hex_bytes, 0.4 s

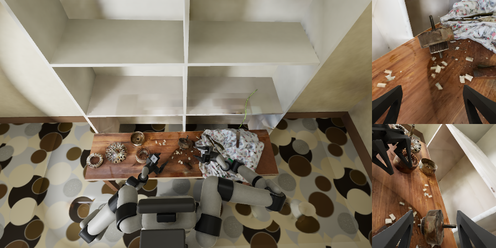R 73 1142 492, -90 22 36, 18 -57 80, 48. L -124 1241 488, 65 34 68, 71 6 -70, 68. Camera 1342, 1 86 51, 100 -1 0

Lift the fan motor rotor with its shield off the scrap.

7F37F97C27B88428157318228448FC8447EB7C03B5
